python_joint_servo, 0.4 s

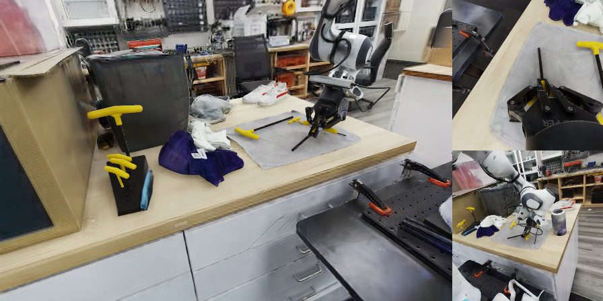R joints 14 34 -30 -122 55 113 14, 471 -8 24, -17 61 -78, 94 33 5, 12. Camera -104 561 374, 82 -33 -47, -40 -91 -6
arm.servo_j([0.247, 0.590, -0.529, -2.123, 0.956, 1.974, 0.240])
arm.gripper.move(0.012)

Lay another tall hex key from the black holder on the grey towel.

arm.servo_j([0.241, 0.591, -0.529, -2.121, 0.956, 1.972, 0.240])
arm.gripper.move(0.000)
